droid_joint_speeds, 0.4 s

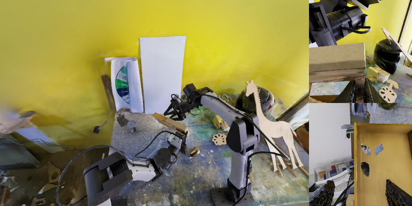R joints 18 117 107 -66 -64 18, 362 -33 239, -17 89 -42, 3 -42 -91, 64. L joints -66 104 43 70 -23 -4, 253 -105 236, 72 -68 13, -69 -71 14, 10. Camera -59 71 810, 68 -5 -73, -9 -100 -2

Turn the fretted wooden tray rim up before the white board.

[0.07, 0.01, -0.04, 0.15, 0.02, 0.10, 0.32, 0.00, 0.00, 0.00, 0.00, 0.00, 0.00, 1.00]
